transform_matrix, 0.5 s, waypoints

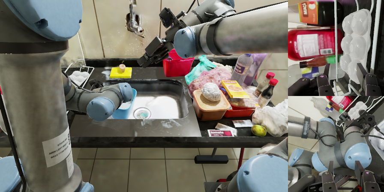R 357 -21 292, -24 81 -54, 64 -28 -71, 36. L 369 332 77, 11 94 -33, -5 -32 -94, 44. Camera -155 -36 613, 73 2 -68, 1 -100 -2
right matrix: 0.727 0.643 -0.242 0.357 0.517 -0.282 0.808 -0.021 0.451 -0.713 -0.537 0.292; gripper: 0.036
left matrix: 0.993 -0.046 0.112 0.369 -0.121 -0.325 0.938 0.332 -0.007 -0.945 -0.328 0.077; gripper: 0.044

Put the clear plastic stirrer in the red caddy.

right matrix: 0.727 0.642 -0.243 0.357 0.517 -0.280 0.809 -0.021 0.451 -0.714 -0.536 0.292
left matrix: 0.994 -0.045 0.103 0.368 -0.112 -0.335 0.935 0.324 -0.008 -0.941 -0.338 0.092; gripper: 0.045
